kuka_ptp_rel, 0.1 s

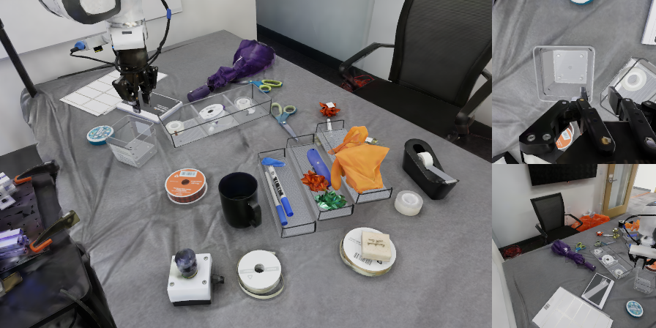R joints 6 10 2 -138 -4 142 73, 460 60 140, -11 -4 -99, 89 44 -12, 36. Camera 273 -745 601, 39 64 -66, 82 -57 -6

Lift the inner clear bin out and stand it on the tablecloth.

PTP_REL {A1 0.16, A2 0.26, A3 0.11, A4 -0.04, A5 -0.01, A6 0.29, A7 0.28}
GRIP(35.8)
